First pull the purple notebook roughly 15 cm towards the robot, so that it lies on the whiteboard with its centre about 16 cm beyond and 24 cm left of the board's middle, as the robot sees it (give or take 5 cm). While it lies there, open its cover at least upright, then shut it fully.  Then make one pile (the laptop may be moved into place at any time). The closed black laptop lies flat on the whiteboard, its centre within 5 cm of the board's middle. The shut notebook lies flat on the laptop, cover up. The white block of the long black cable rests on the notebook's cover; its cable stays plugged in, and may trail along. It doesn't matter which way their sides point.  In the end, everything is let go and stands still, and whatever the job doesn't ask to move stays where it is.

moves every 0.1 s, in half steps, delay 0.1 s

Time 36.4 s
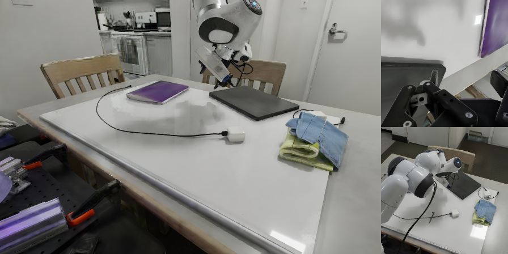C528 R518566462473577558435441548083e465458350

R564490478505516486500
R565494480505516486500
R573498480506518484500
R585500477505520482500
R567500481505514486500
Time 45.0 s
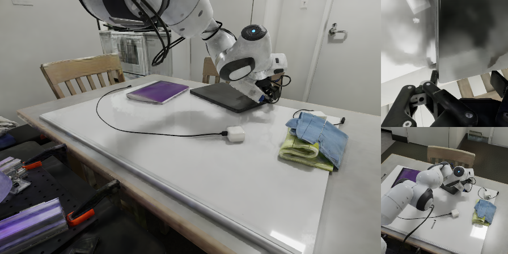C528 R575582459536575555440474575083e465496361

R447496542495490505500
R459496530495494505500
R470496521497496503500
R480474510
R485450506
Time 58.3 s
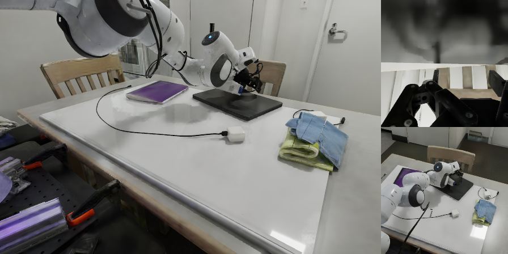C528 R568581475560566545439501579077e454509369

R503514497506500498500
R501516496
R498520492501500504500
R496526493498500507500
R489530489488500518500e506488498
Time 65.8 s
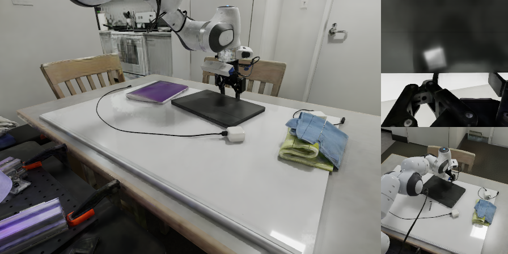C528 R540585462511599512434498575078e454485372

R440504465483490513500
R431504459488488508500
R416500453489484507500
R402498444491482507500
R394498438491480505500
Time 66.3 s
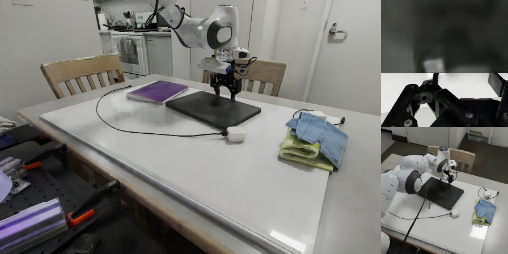C528 R534586458506600507431499573078e453480372

R388498431493480504500
R389498427493480504500
R407498434493484504500
R414496435495484504500
R423496438495484504500
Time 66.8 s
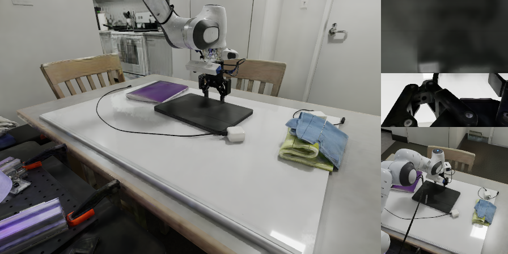C528 R522586453505600505425500566078e448466372

R430496441497486503500
R437496445496486501500
R443496449496488501500
R448496454496488501500
R453496457496490501500
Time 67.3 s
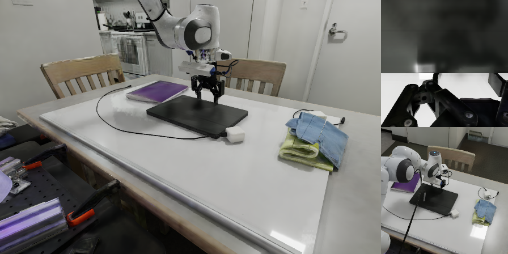C528 R515586449503600506422499562078e445459371

R455496458496490501500
R457496458496490499500
R460496459496492499500
R464496460496492499500
R469496463496494501500
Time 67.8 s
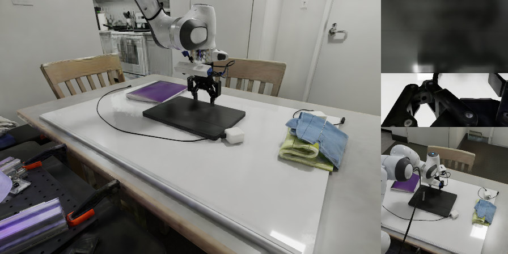C528 R511586447503600505420499560078e444456370

R474496466498494501500
R477496469
R477496471
R477496471
R480496472
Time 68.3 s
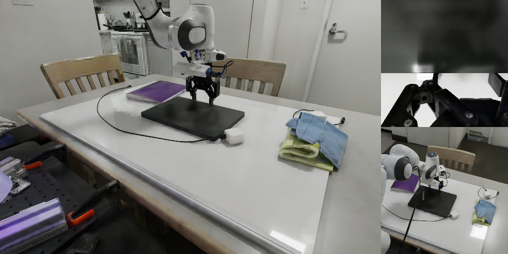C528 R510586446503600505419499559078e444454370

R482498474
R488502478
R491506484
R497508490
R499508496
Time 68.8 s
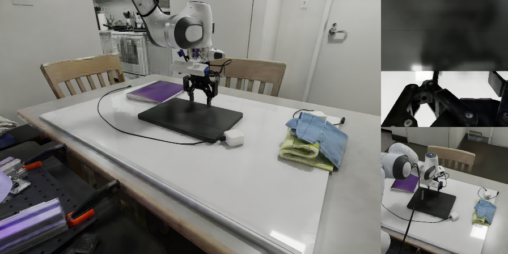C528 R508585443503600505418499557078e443451368

R502508499
R502506501
R502506501
R502506501
R502506501
R502506501
R502506501
R502506501
R502506501
R502506501
R503504503
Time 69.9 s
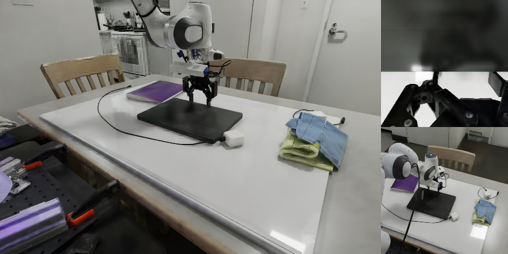C528 R507585442503600505418499557078e443451368

R505502503
R505502503
R505502503
R505500505
R505500505
R505500505
R504498505
R504496505
R504496505
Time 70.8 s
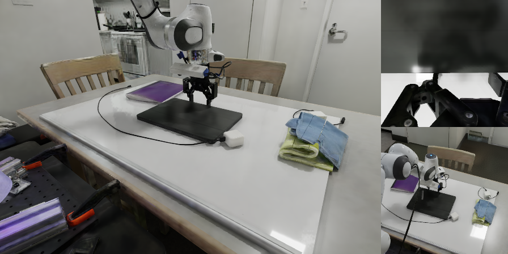C528 R507586442503600504418500558078e442451369

R504496505
R503476518
R504458530
R477430544496496487500
R450408553493492473500
R424412554492490469491
R406422551493490469491
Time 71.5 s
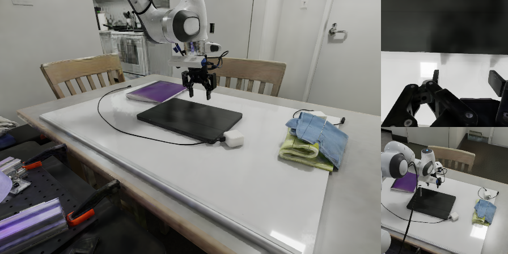C528 R506578449511599502417508556076e437450371

R406436536494492472494
R435456512497496480500
R440470508497496482500
R441478512499496482500
R429482522499494480500
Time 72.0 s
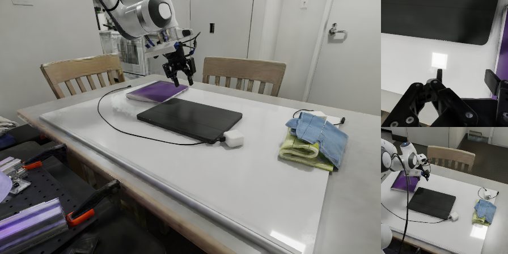C528 R491570459528596498418525551068e421446375

R437484519500494485500
R432488525500494485492
R433492527498494484492
R430494532497494480494
R442500524496494485500
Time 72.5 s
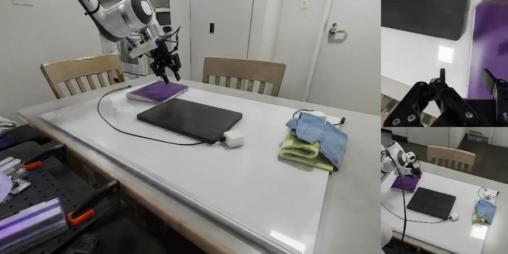C528 R479567466539592497420536548060e409446377

R440500531495494483500
R442500537495494481500
R437498544494494479500
R448500537495494483500
R445502540495494481491
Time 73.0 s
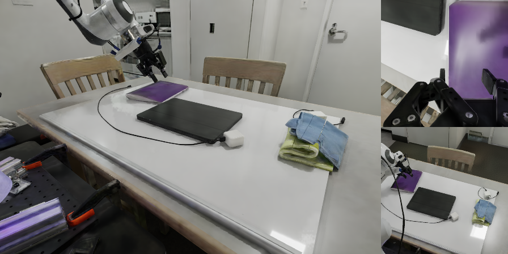C528 R465566473550586497423547543060e398449379

R445502542494494479491
R439500548494494477494
R451502540495496483500
R448506543495494483500
R446510546495494481500
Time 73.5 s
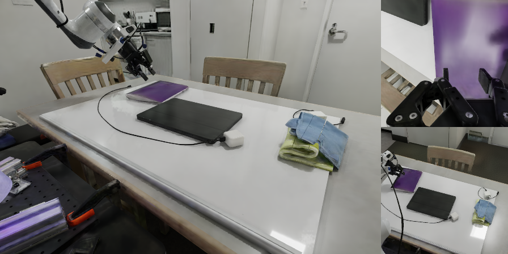C528 R452565481561579496428558539051e389456381

R443512549494494479500
R452514542495494483500
R457520539495494483492
R468524534495494483492
R475524530495496483494
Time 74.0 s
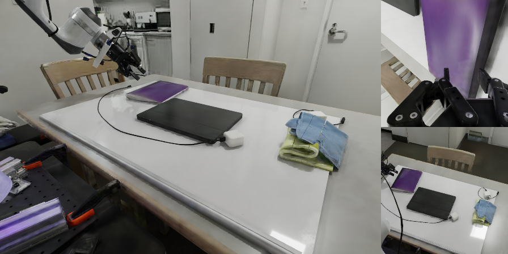C528 R441565488570571497434567535046e382465383

R480524526494496485500
R484522523494496487500
R490518517495496491500
R494516514496498493500
R495516512496498495500
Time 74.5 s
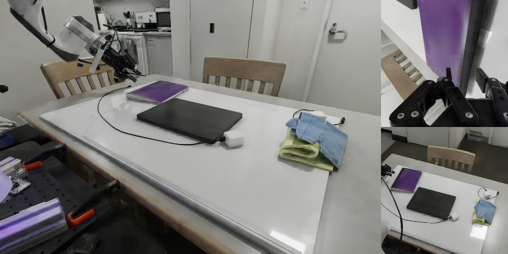C528 R436568492577564497440573532043e379474385

R494518510496498495500
R494518510496498495500
R494518508496498495500
R497516505
R503514503
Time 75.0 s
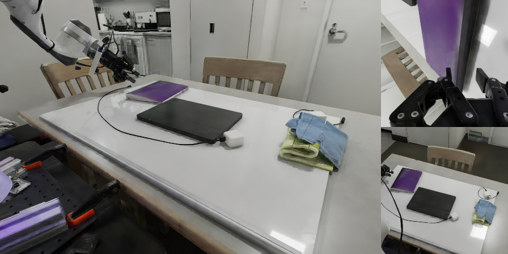C528 R434570494580560498443576531043e378479386

R506510500
R508508498
R508508498
R505508496
R505508496
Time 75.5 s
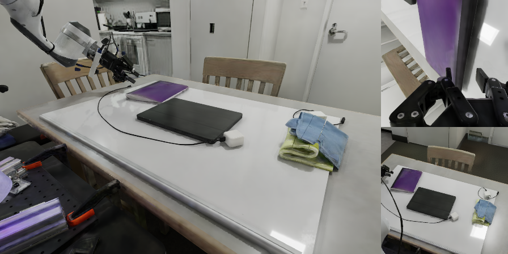C528 R434570494581559498444577531043e378481386

R506508498
R504506499
R500506500
R496504501
R494504502
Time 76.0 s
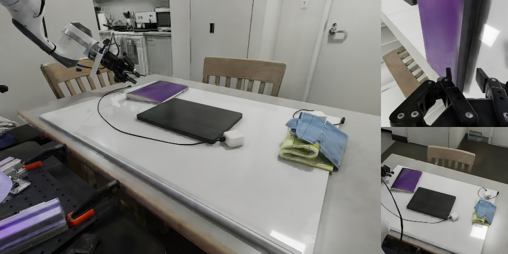C528 R435571494581559497444577531043e379481386

R494504502
R496502499
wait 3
R508516492496500495500
R514530484493500489500
R518536483492500488500
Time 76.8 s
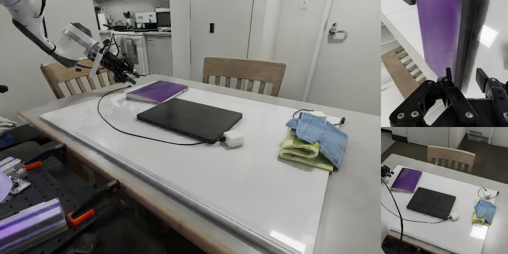C528 R435572493580560497444577529043e379482386

R521534486494498485500
R523524492496498485500
R528512494498498484500
R531500493501502487500
R536496488501506489500
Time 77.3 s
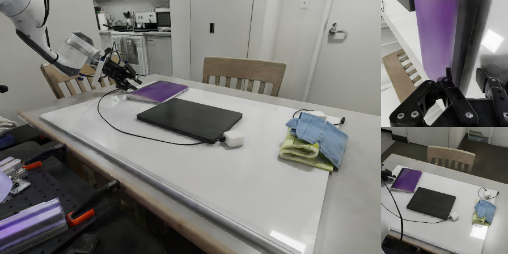C528 R437578490583555494447581525043e379487387

R541496483502508491500
R542496478502510491500
R541496476504510493500
R539496475504510493500
R538498471504510493500
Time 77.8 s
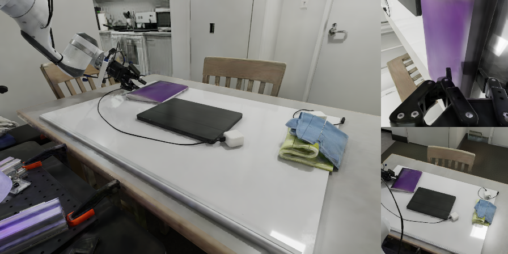C528 R443578487584554489450583526043e381487387

R537498467502512493500
R538498465502512493500
R539498462503514495500
R531498469503512495500
R527498470503510495500
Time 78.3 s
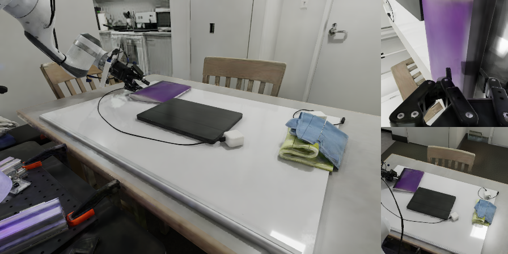C528 R448578485584552486453583528043e382487387

R524484473507508502500
R522470473510508508500
R523454471512508515500
R522438467515508519500
R524420460520508528500
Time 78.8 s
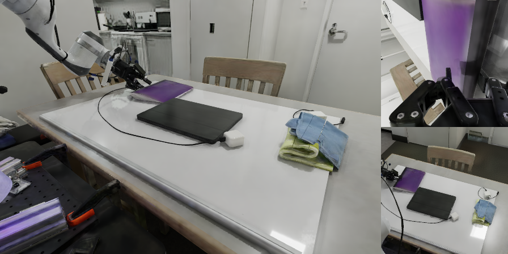C528 R450576485582556487450581532044e383483387

R525408454524506533500
R528402444526506541500
R532400435527506546500
R534410426528504548500
R535418422528502548500
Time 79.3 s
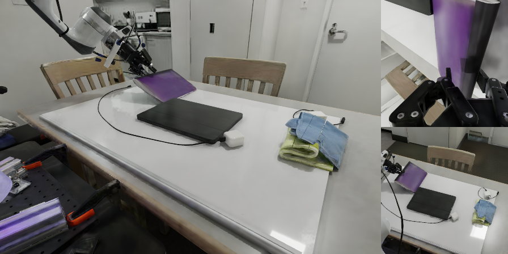C528 R457561484570571496437564544044e386461383

R530438419525502545500
R526456420520502544500
R519482424516500535500
R516502429512500530500
R512518432508500523500
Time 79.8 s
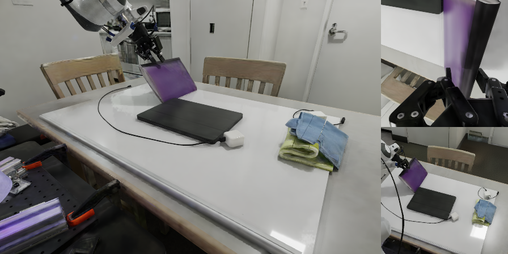C528 R466549478553584508425542552044e396441374

R514530436505502519500
R508528446504502513500
R502522454501502510500
R494512464502502508460
R488506472502502508460
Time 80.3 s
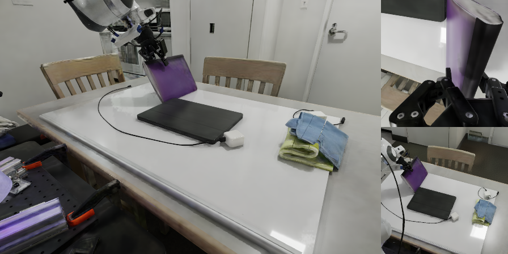C528 R469552472547588510423535553042e400438371

R489504474502502508460
R491504474502502506468
R491504474502502506468
R492504477499502504468
R493506481
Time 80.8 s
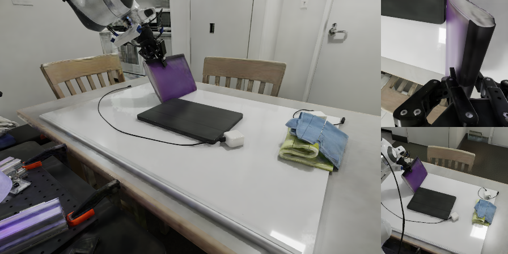C528 R469551471546588511422533553032e401436370

R495508489
R495508495
R496508499
R496508499
R498508499
R491504505496500495490
R486500508493500489490
R475492515486500479490
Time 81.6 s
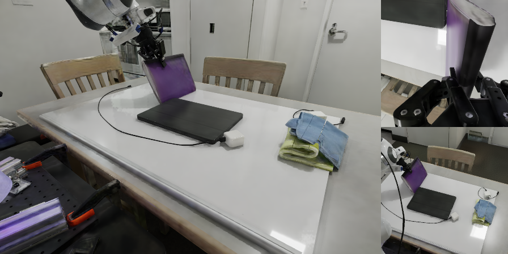C528 R468551469545589511422533553032e400435369

R470482525479502468490
R473474537479502460490
R484466548480502458490
R501458556484500459490
R519458553492500465490
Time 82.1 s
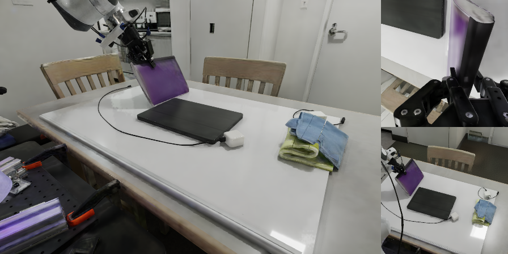C528 R457552468553585498426548547030e392438370

R527454553495500466490
R528454550495498468490
R526452549495498468490
R520452549495498468490
R518452549495500468490
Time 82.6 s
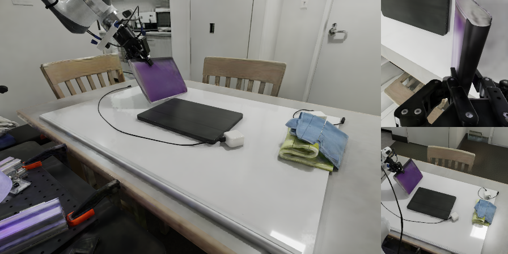C528 R455551470561579493431558543029e387443373

R516450550497500468490
R520452549498498471490
R523454546501498475490
R526456543504498478490
R529456538504498478490
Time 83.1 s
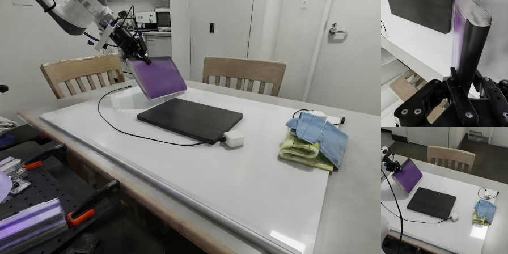C528 R453550472566575490434563541029e384446375

R529456538505498480490
R527456536505500480490
R520462534504500484490
R510472528503498489490
R501484520502498493490
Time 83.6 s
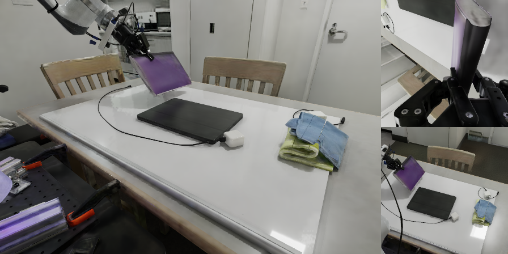C528 R457546474571570491439567541029e384448376

R499494511
hold
hold
R501500498
R501500496
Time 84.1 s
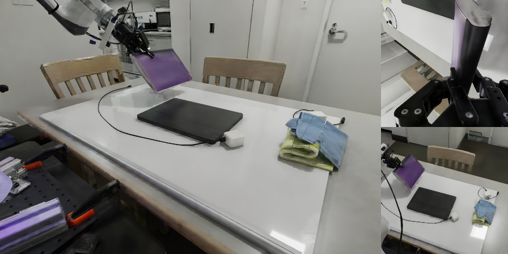C528 R457544477573568492440569541029e383449376

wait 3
R508502475497500497490
R514502455494500493490
R523502427490500488490
R525502410489498484490
R522500400488498485490
R521502397488498487490
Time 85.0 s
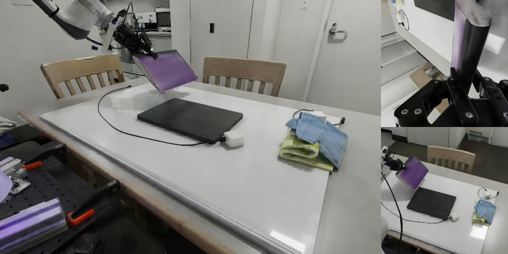C528 R462545469579560488447576537029e381448375

R521504395490496488490
R523504394490496488490
R513506413494496493490
R513508413
R515510411499496502490
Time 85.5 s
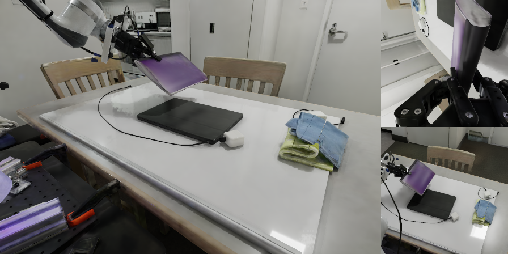C528 R468545452586549483457585531029e376445371

R521510403
R515510417500498506490
R513514413500498508490
R513516411502496508490
R515516403502496508490
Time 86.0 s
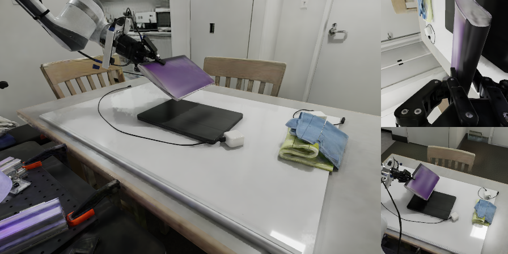C528 R474546439587546483460587529029e374441368

R508516417502498508490
R508516415500498508490
R511516412502498508490e516458467
R515518405502498506490e516458469
R509516419502498508490
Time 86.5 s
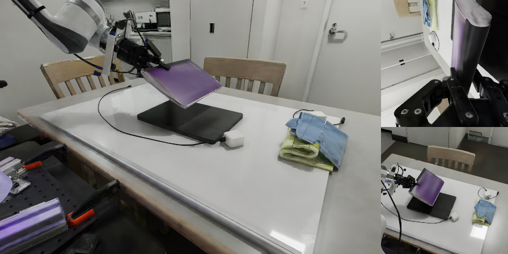C528 R479548425588544484461588527029e374438364

R509526419503500510490
R507534419502500508490
R502530433502500508490
R495546452502500508490
R491558474502498506490
